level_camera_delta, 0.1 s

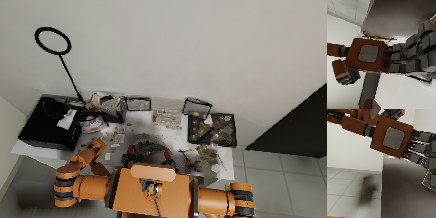R -55 1231 321, -87 13 -48, 16 -83 -53, 112, tips -128 -32 146, -221 -158 111, -197 -190 111, -169 -215 97. L -81 1194 372, 94 -21 -26, 31 84 44, 114, tips -132 42 141, -207 170 112, -182 201 110, -156 227 92. Camera 1356, 2 85 53, 100 -2 0

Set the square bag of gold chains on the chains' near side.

R502502493500501499499t500500500i500500501m500500499r500500500 L502502493500501500499t500500500i500500500m499501499r500500499
